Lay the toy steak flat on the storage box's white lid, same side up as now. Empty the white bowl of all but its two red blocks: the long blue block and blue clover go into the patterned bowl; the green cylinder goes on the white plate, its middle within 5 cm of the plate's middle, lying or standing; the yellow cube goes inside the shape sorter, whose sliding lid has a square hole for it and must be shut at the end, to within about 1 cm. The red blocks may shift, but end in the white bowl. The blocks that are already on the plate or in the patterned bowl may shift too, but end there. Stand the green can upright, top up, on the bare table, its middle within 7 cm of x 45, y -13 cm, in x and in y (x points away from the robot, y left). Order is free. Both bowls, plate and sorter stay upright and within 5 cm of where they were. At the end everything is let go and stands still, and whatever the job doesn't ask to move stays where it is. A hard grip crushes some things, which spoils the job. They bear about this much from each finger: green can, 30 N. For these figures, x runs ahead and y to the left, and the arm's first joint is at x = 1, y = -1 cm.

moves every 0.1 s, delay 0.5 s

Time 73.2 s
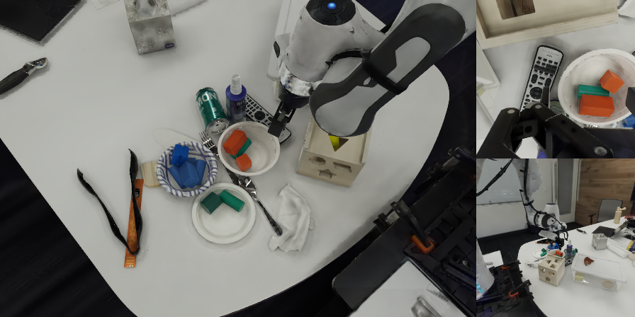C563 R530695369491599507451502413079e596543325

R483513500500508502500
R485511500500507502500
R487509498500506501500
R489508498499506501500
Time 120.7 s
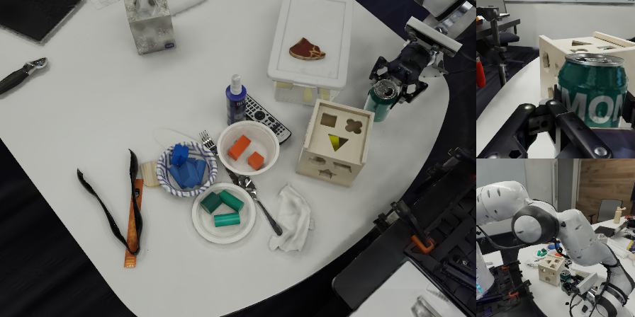C563 R593703390436510424424498565058e637602371

R500511501
R500510501
R501510500
R501510500
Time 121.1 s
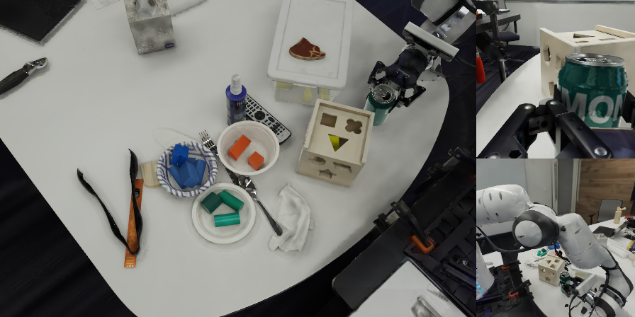C563 R593706389436510424424499564058e637605371

R501507500
R501505500
R501503501
R501502501
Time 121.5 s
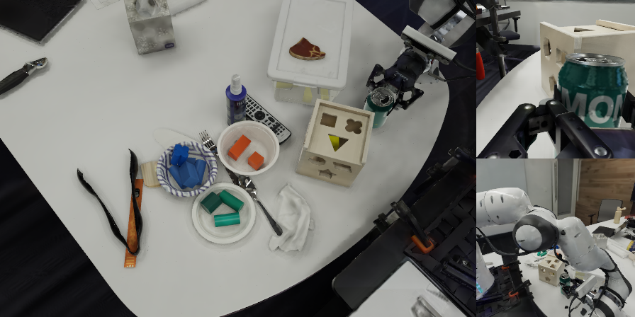C563 R593709389436510424423499564058e637608371

R501501501500500501521
R500501500500500501522
R500501500499500501520
R500500499499500501510
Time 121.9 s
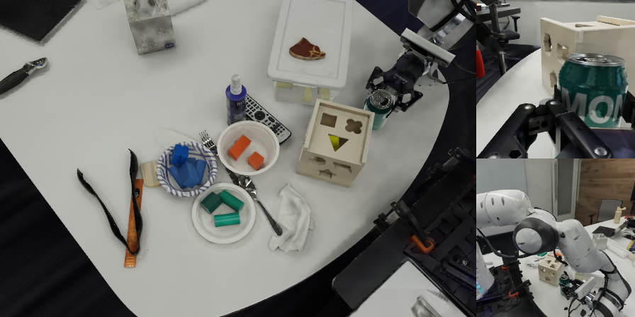C563 R593711388436510424423499564058e637610370

hold
hold
R501497499
R500497500
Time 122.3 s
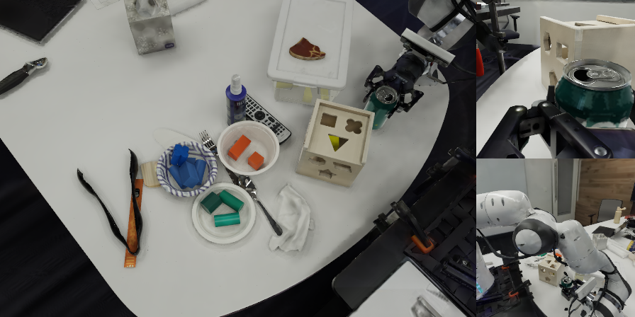C563 R593712389436510424424498565069e638610370

R500498500
hold
hold
hold
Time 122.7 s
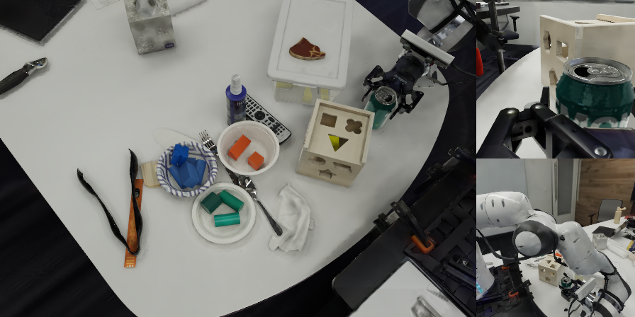C563 R593712389435509424424498565080e638611370

hold
hold
hold
R505493505
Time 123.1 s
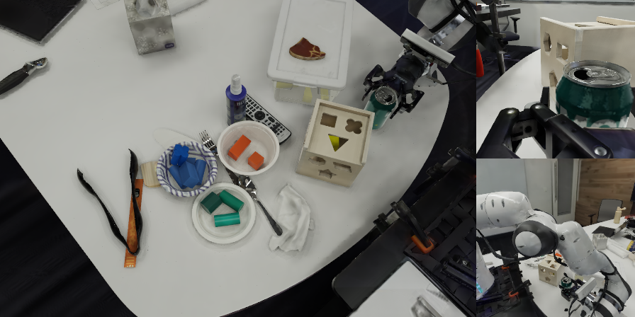C563 R593711389436509424424498564080e638611370

R509487511
R514479517
R518473521
R519464522
R520457522
R518449520
R516443518
R512445514
R510449510
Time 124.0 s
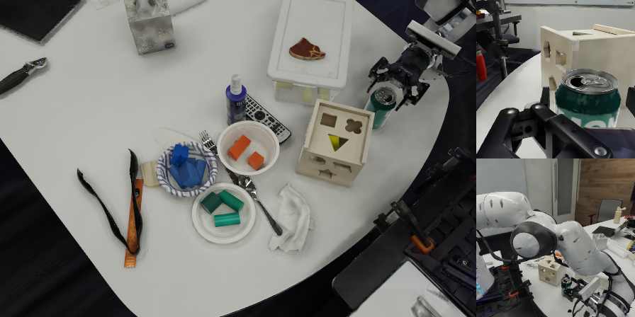C563 R597707393435507424424498565080e640611370

R507460505
R505469501
R502481497
R501488495
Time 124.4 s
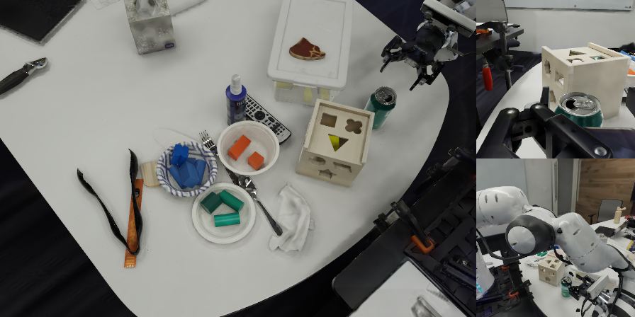C563 R602693400435507424424498565080e643606370

R500493494
R500494494
R500494494
R500494495
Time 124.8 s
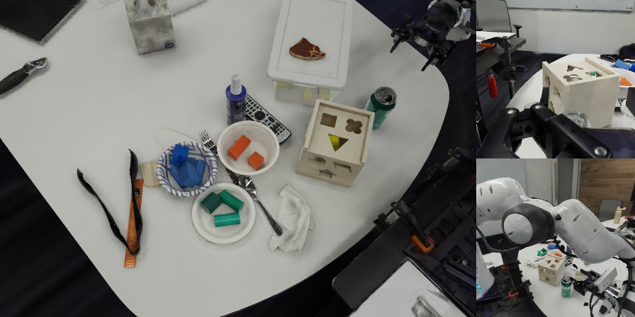C563 R604683403436509424423497564080e644599370

R499494496
R499496496
R498499497
R498503498
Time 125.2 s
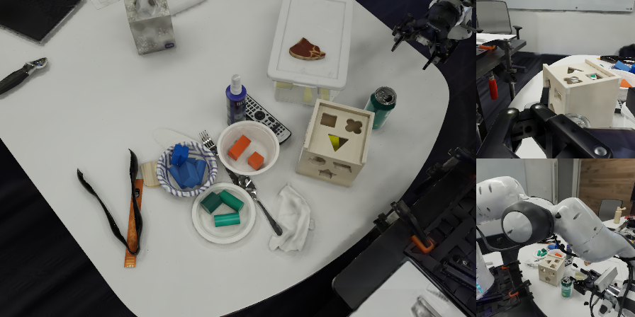C563 R605682403436508424423498564080e644598370

R498505499
R498505500
R499504501
R500502501
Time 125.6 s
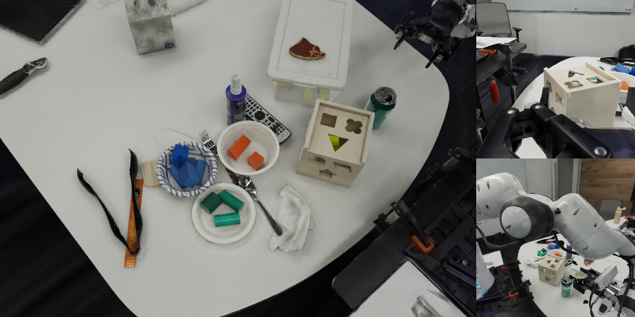C563 R605679403436508424424498564080e644596370

R501501502
hold
hold
hold
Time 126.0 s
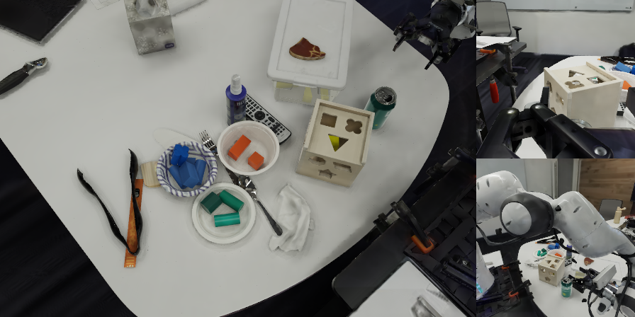C563 R605680402436509424424499564080e644594370

hold
hold
hold
hold
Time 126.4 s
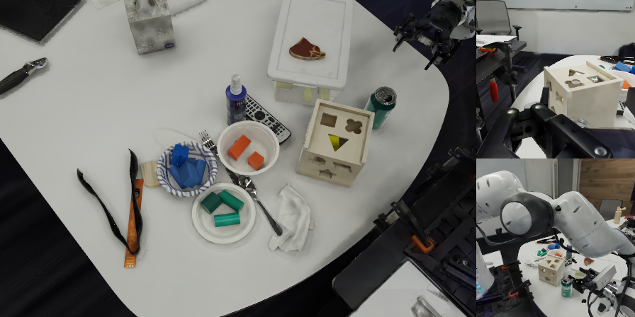C563 R605680402436509424424498564080e644594370

hold
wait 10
R500498500
R499498500
hold
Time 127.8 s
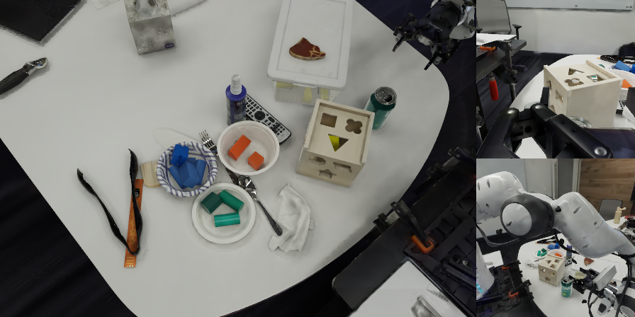C563 R605680402436509424423498564080e644595370

hold
hold
hold
hold
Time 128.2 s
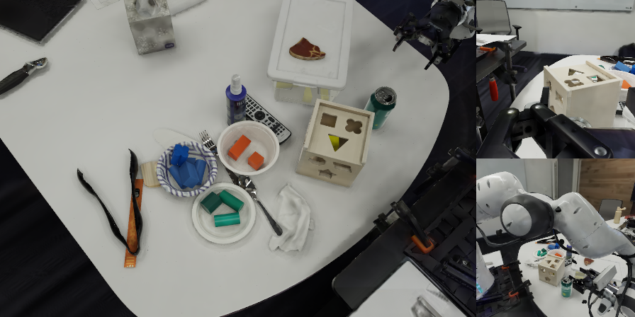C563 R605680402436509424424498564080e644595370

done
